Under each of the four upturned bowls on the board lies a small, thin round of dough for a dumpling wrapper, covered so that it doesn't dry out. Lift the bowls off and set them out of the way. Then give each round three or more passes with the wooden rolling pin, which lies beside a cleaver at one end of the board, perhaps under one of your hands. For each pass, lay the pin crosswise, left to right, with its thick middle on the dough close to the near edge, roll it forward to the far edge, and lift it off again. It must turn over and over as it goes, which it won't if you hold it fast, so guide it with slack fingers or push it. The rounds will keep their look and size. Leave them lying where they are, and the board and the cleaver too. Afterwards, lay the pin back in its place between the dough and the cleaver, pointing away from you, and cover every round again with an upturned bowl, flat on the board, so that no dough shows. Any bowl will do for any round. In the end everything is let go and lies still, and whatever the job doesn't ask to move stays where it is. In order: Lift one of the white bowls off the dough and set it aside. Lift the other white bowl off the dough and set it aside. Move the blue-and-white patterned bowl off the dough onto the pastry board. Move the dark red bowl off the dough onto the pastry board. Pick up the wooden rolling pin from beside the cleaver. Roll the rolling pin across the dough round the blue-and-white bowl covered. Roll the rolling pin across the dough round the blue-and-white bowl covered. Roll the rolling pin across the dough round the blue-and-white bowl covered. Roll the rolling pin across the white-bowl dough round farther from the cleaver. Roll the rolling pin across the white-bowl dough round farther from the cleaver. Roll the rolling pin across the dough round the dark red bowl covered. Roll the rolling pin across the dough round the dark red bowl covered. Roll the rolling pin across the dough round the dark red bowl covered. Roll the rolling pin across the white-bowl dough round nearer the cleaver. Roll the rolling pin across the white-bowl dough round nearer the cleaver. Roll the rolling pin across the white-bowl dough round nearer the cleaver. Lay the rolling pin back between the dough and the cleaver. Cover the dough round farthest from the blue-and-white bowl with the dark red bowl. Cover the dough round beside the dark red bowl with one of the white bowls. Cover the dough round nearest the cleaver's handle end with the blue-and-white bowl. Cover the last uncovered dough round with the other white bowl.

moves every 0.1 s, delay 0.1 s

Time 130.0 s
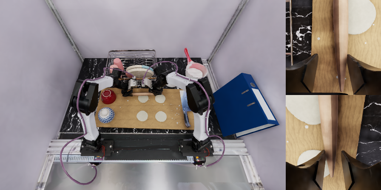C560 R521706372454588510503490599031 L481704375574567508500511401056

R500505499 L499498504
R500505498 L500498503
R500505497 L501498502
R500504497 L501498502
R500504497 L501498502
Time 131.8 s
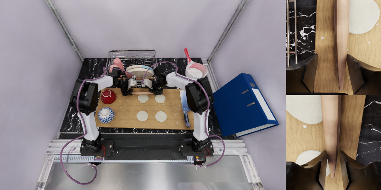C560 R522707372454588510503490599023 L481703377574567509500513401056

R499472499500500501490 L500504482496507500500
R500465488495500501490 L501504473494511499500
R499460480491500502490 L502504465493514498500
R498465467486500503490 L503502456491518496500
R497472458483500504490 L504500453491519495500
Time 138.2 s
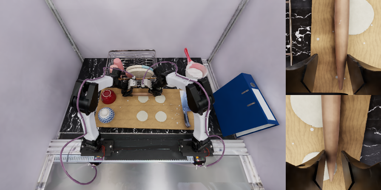C560 R520706370452587508503493600031 L481703375575566507500510401056

R506504506502501498500 L499500504
R504504504 L499499502
R503504501
R501503499
R500503498
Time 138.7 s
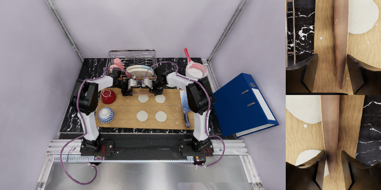C560 R522706372453588511503490599031 L481703376574566509501512401056

R499502498
R499502498
R499502498
R499502498
R499502498
R499502498
R499502498
R499502498
R499502498
R500502498
R500502499
R500502499
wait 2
R499501499499500500479 L501499495501500500512
R499501499499500500479 L501499489501500500512
R499489499499500500485 L501494486501500500509
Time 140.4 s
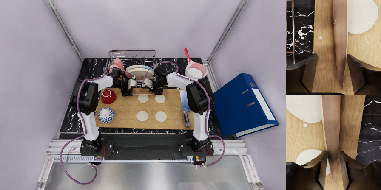C560 R522706372454588511503490599023 L481704376574567508501512401063

R499478499499500500490 L501488485
R510469493497500500490 L513478486502503499500
R520462490496500501490 L523475483501505498500
R518465493 L521482483499505499500
R525466491499499503490 L531488478497507499500
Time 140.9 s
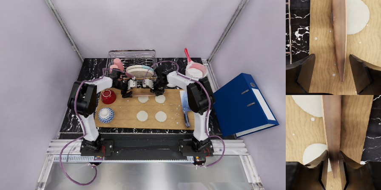C560 R526705369457590504504497600020 L482701372574567507499512401068

R527468489499498504490 L537489477497509498500
R524473487499497505490 L536489481497508497500
R530480481496498504490 L541489481497510496500
R533484477495497504490 L543492481495510496500
R528485479496497504490 L539495482495509496500
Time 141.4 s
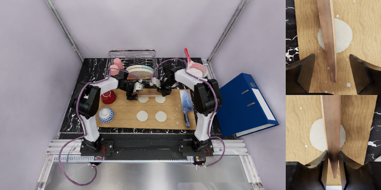C560 R537701365456590499506503600020 L493700365574567498488510401068

R530484478496497504490 L542500479493510496500
R528483480496497505490 L540502479492510497500
R526484480496497505490 L539502482492509497500
R520491483497497504490 L533503484493508497500
R513496485499497504490 L525505484494506497500
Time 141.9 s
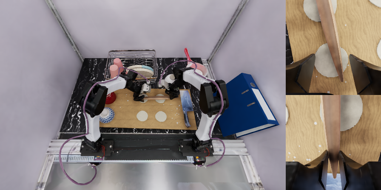C560 R550701359456589492507512599020 L505700361575565487477507403068

R506499488500496504490 L519506487494504497500
R503498492501497504490 L517506489495504497500
R501493499503498505490 L515502492496503497500
R499493501504499505490 L514500493497503497500
R498495502504499504490 L513498494498502497500
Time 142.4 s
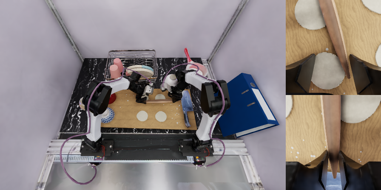C560 R553705355456589488505516599020 L509704359574565481473503404068

R497497501503499504490 L512498494498502497500
R497498502503499504490 L511499494498502497500
R497500502503499504490 L511500494498502497500
R497500502503499503490 L511500494498502497500
R497499501503498502490 L511500494498502497500
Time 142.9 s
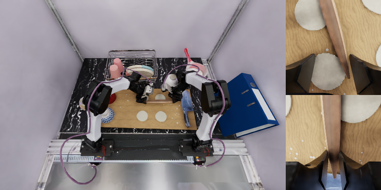C560 R554706354454588488505516599020 L509704359574565481473503404068

R497498501503498502490 L511499494498502497500
R497498501503498502490 L511499494498502496500
R497497501502498502490 L510499495498502497500
R497497501502498502490 L508498497
R497497501502498502490 L504499499
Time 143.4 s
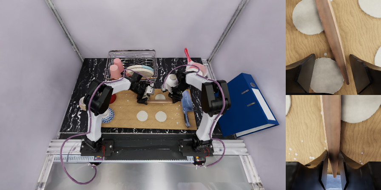C560 R554707354454588488505516599020 L511704357575563479472501404068

R497497501 L502498501
R497497501 L501498503
R498496500 L500498502
R498496500 L499499502
R499496500
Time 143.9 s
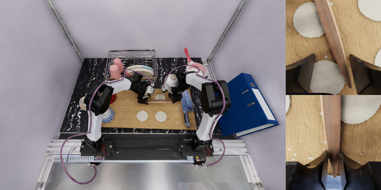C560 R553707355453588489503514599020 L512703357575562478471502404068

R499496501
R500496500
R500496500
R500497500
R500497500
R500498500
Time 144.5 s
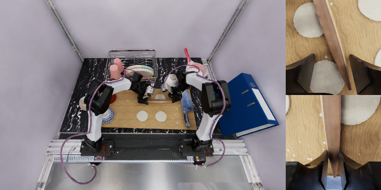C560 R553706355452587490503513599020 L512703357576562478471502404068

hold
hold
hold
hold
hold
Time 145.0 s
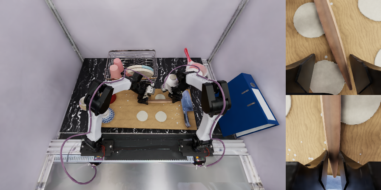C560 R553706355452587489503514599020 L512703357576562478471502404068

R500499502
R500499502
R500500502501501500514 L500501504501497501488
R500501501501501500510 L500502508502495502488
R500502506503500500509 L500502514504493503491
R501503512505500499500 L499503519505490503500
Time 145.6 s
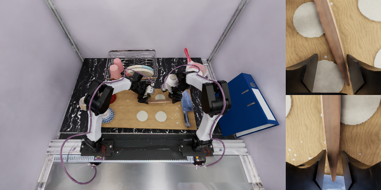C560 R553706355452587490503513599031 L512703357575562479472501404056

R501504520509500499500 L498503526506487504500
R501505527512500499500 L498502532507484505500
R501504531514500499500 L498502533508482505500
R502504531514500498500 L498500533508482504500
R503504528513500497500 L498499531508484503500
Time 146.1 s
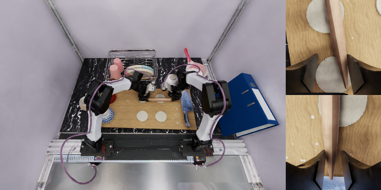C560 R552706360451587496503506600031 L512704364575566491484504401056

R504504525511500497500 L498499527507485502500
R505504521510501496500 L498499523506487502500
R506504519509501496500 L498498521505488502500
R507504518509501496500 L498498519505489501500
R507505514507501495500 L498499516505491501500
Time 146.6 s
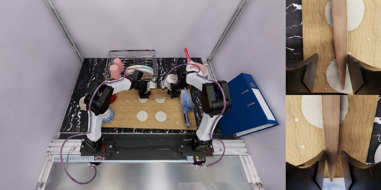C560 R551706366450586505503496600031 L512704370573568503496508400056

R508505514506501495500 L499498517505491500500
R508505513506501495500 L498498517505491501500
R508505511505501495500 L498498515505492501500
R508505510505501495500 L498498512504494501500
R508505508504501496500 L499498511504495500500
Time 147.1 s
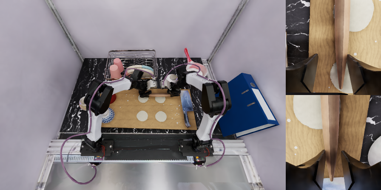C560 R551705369450586509503491600031 L512704373573568508502510400056

R508505507503501496500 L499498510504496500500
R507506506503501496500 L499498509504496500500
R507506506503501496500 L499498509504496500500
R507506505502501496500 L499499508503497500500
R506505502501500497500 L499500505502498500500
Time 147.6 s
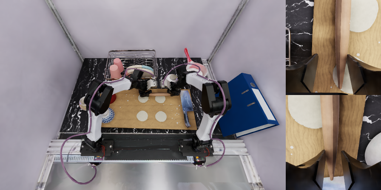C560 R552705370451586511503489599031 L512703375572568511504512401056

R504505499 L499500502
R503505498
R502505497 L498502498
R501505496 L499502498
R501505496 L499502497
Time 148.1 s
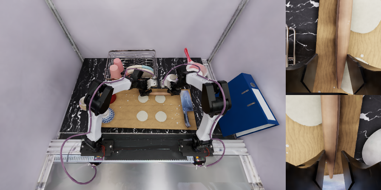C560 R553706371453587513503487599031 L512703376572568513505514401056

R501504497 L499501498
R500502499 L499501498
hold
R499502499
R499502499
R499502499
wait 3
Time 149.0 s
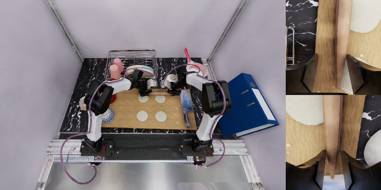C560 R553706371453588512503487599031 L512703376572568513505514401056

hold
hold
hold
hold
R500499500500500500479 L500501493499503500500
R500499500500500500479 L500502488498506500500
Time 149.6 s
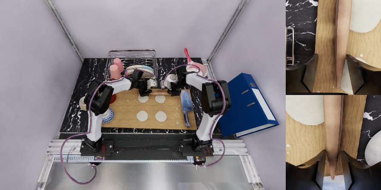C560 R553707371453588512503488599028 L512703376572568513505513401056

R499486500500500500484 L501502486498508500500
R499473500500500500490 L502500485498509499500
R500467490495500500490 L504499478497514497500
R499462482492500501490 L504499469495519497500
R499468469487500501490 L504499459492523495500
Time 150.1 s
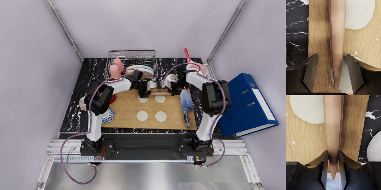C560 R553704369454589508503493600021 L512705372572569507499511401056

R499475461484501502490 L503498455491524494500
R498479462485501502490 L502497456490522494500
R496486471490501503490 L502497464492517495500
R495492481494501504490 L503495475495512495500
R494496487497501504490 L504494482497509496500
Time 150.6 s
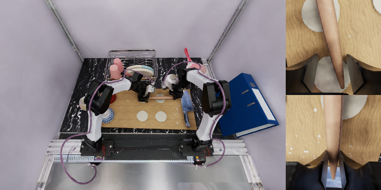C560 R554702359456589492502510599021 L511705361574565486478503402056

R494499487497501504490 L504495486498507496500
R495501490498501503490 L504494489498506496500
R494501495500501503490 L504495492499505497500
R494501498501501503490 L504495492499504497500
R494503499501501504490 L504495494499504497500
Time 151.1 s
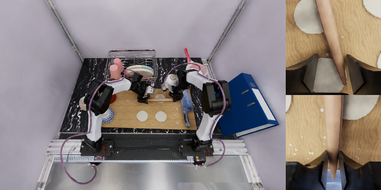C560 R555704355455589489502514599021 L511705358574564481474502403056

R494504499501501504490 L504495494499503497500
R494504499501501503490 L504495495499503498500
R494501499500501503490 L503496497
R494499499500501503490 L502496499
R494498499500501503490 L502496501
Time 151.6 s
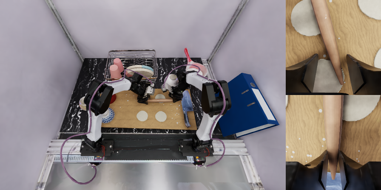C560 R554706355455589490502513599021 L511705357575563479472500404056

R495498498500501503490 L502497503
R495498498499501503490 L502497503
R495498498 L502496504
R496498498 L502497504
R498498499 L502497503
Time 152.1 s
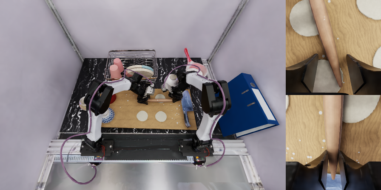C560 R554706355453588490503513599021 L511704357575562478472500404056

R499499499 L501498502
hold
hold
hold
R500500499500500500514 L500501505502498500500
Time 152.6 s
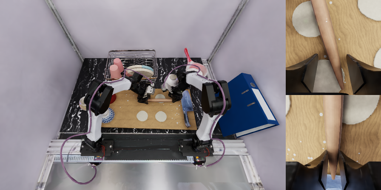C560 R553706355452587490503513599021 L512704357575562478472501404056

R500501499501500500510 L500501509502495501500
R500502505503500499508 L500502515504493502500
R501502511506499499500 L499503519504490503500
R501501522510500499500 L498503526506486505500
R502501528513500498500 L497504531506483506500
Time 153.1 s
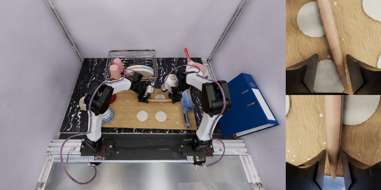C560 R553707356451587491503512599031 L512704359576563482475503403056

R502501532515500498500 L497503534507481506500
R503501532515500497500 L497501533507481505500
R504501529514500497500 L497500531507483504500
R505500525512500496500 L497500528506485503500
R506500522510500496500 L497499524505486502500
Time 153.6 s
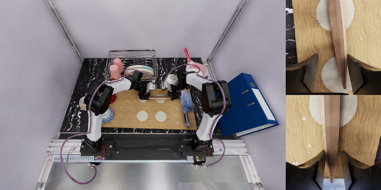C560 R551707363450586501503501600031 L512704367574567497490507401056

R507500520509500495500 L497499523505487502500
R507500519509500495500 L497499522505488502500
R507501517508500495500 L497499518505490502500
R507500517508500495500 L497499518505490501500
R507500517508500495500 L497498519505490501500
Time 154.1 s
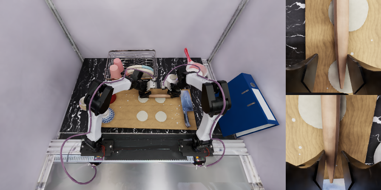C560 R551706367450586506503495600031 L512704372573568505499509400056

R508500515507500495500 L497498516504491501500
R508501513506500495500 L497499514504493501500
R508501511506500495500 L497499512503494501500
R508501510505500495500 L497499511503495501500
R508501510505500495500 L497499511503495501500
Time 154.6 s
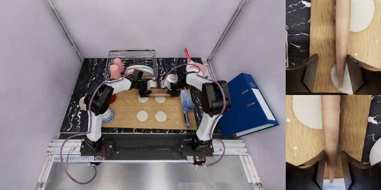C560 R551706368450586508503492600031 L512704373573568508501510401056

R508501509504500495500 L497499511503495501500
R507501508504500496500 L498499510503495500500
R505500506503500497500 L499499507503497500500
R503500504 L500500504
R501500502
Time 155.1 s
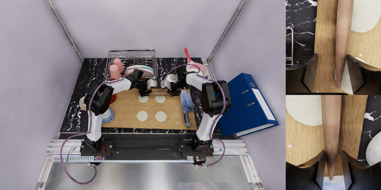C560 R553707370453588512503489599031 L512703376572568513505513401056

L499502498
L499502497
L498502497
L498502497
L499502496
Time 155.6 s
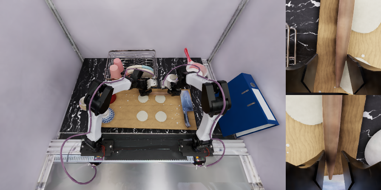C560 R553707371454588512503488599031 L512703376572568514506514401056

L499502496
L499502496
L498502497
L499501498
hold
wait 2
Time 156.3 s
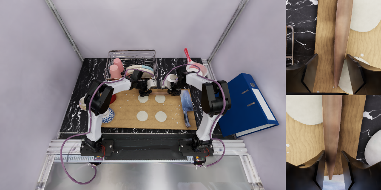C560 R553707371454588512503488599031 L512704376572568514506514401056

R500500499500500501479 L501500494499503500500
R500500499500500501479 L501501489498506500500
R500487499500500501485 L501502485497508500500
R500474499500500501489 L500502483496509499500
R499467489495500501489 L501502475495514498500
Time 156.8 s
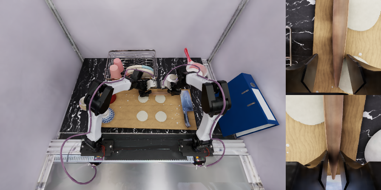C560 R553707371454588512503488599021 L512704375572568511503513401056

R498461481491500501490 L501502467493518498500
R498466469487500502490 L502501458492523496500
R497475460483500502490 L502499456491524495500
R496483460483500503490 L501498459491521495500
R495494468486500503490 L501497467492516495500
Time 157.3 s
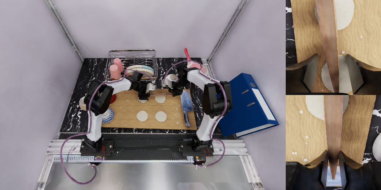C560 R554700363455589500503501600021 L512705365574567493485507401056

R494499478491500503490 L501496476494512495500
R493503485494501503490 L502496481495509496500
R494506486494501503490 L502496485496507497500
R494509488495501503490 L501496488497505497500
R494509492497501503490 L501497491497504498500
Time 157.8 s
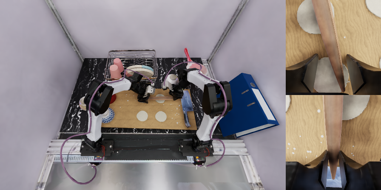C560 R554701357455589492503510599021 L511705359575564483475503403056

R493510494497500503490 L502497492497503498500
R494510496498501502490 L501497492497503498500
R494511497498501502490 L502497493498503498500
R494512496497501502490 L501497494498502498500
R495510495496501502490 L501498496
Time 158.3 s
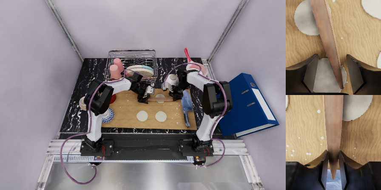C560 R554704357454589493503510599021 L512704358575563480473502404056

R495507495496501502490 L501498498
R495505494497500502490
R494504494497500502490
R494504494497500502490
R495503495497501502490
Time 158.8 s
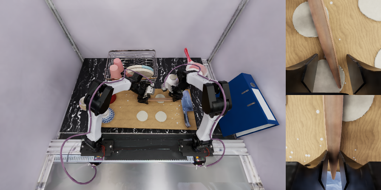C560 R554705357454589492503510599021 L512704357576562479472501404056

R496503496497500502490
R497502497
R498501498
hold
R499498499
